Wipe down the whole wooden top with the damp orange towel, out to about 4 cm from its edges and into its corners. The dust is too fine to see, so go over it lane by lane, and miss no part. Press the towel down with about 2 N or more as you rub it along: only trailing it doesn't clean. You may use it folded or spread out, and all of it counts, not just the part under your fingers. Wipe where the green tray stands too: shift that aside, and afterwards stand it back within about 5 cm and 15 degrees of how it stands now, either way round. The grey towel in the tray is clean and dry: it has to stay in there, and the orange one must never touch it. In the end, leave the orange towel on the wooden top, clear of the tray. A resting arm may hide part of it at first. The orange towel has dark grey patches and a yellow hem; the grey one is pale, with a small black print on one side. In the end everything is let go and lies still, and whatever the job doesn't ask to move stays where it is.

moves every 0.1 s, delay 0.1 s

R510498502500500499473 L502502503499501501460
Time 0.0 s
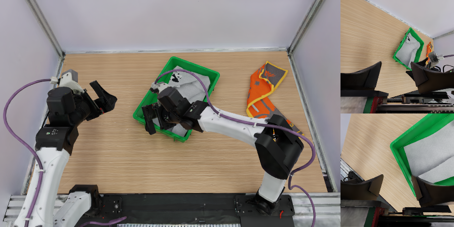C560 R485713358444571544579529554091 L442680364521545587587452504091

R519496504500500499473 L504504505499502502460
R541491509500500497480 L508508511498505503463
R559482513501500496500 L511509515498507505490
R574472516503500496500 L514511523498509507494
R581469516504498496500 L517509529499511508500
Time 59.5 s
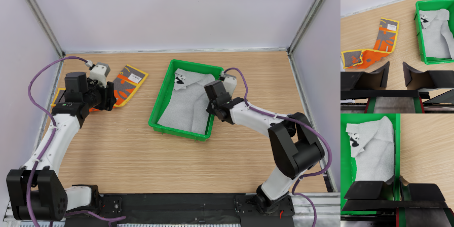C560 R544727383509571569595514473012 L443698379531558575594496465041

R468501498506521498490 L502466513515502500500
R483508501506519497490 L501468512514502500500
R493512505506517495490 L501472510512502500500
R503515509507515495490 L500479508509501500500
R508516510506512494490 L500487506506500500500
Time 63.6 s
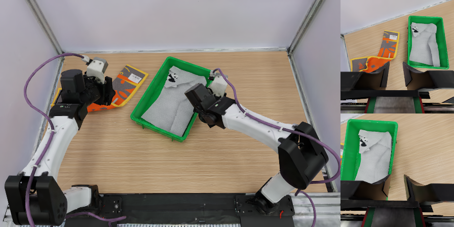C560 R536709373517563576596507473044 L443690382533548582593500463041

R508461483507469493500
R501470488506474495500
R498477492505479496500
R494487496503485498500
R492492500502490500500
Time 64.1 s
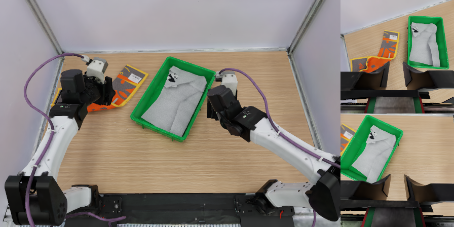C560 R542697366500559581600498502044 L443690382533548582593500463041

R491495502502494502500
R492495502502496503500
R492495503502497504500
R492495503502498504500
R493494503503498504500
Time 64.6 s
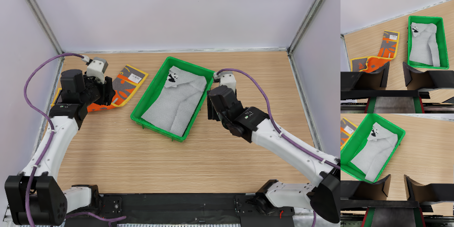C560 R542697366496559580600496508044 L443690382533548582593500463041

R494495503503499504500
R496495502502499503500
R498496501
R499497501
R500498500
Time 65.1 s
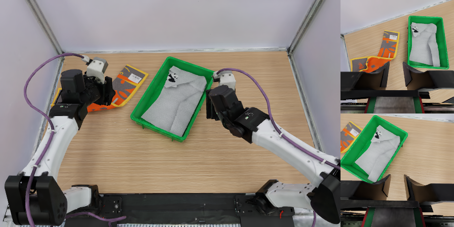C560 R540696367493558582600499509044 L443690382533548582593500463041

hold
hold
hold
hold
hold
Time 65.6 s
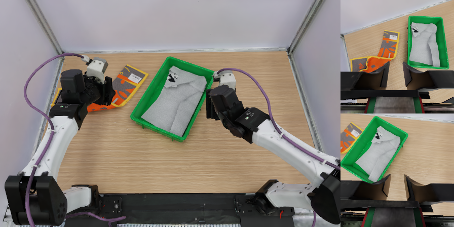C560 R540696367493557582600499509044 L443690382533548582593500463041

hold
hold
hold
hold
hold
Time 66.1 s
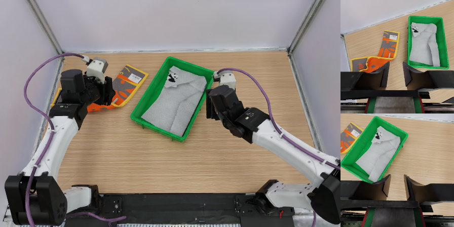C560 R540696367493557582600499509044 L443690382533548582593500463041

hold
hold
hold
hold
hold
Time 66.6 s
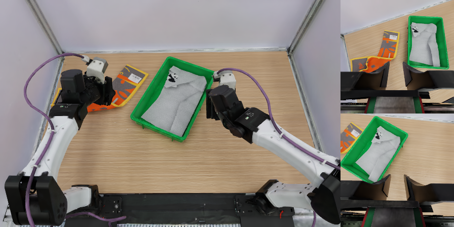C560 R540696367493557582600499509044 L443690382533548582593500463041

done
